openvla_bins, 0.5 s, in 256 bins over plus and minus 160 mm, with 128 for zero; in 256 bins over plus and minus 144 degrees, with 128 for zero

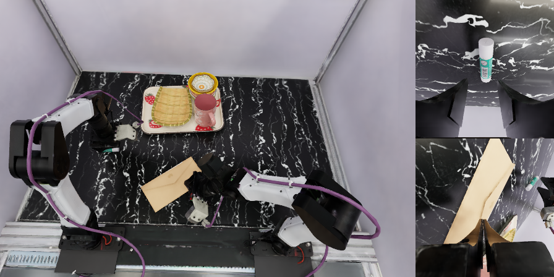R -72 160 853, -73 35 59, -68 -51 -54, 0. L -400 21 940, -3 50 86, 6 86 -50, 47. Camera 870, 2 -52 -86

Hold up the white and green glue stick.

150 108 126 111 135 149 194 127 133 135 128 128 128 140
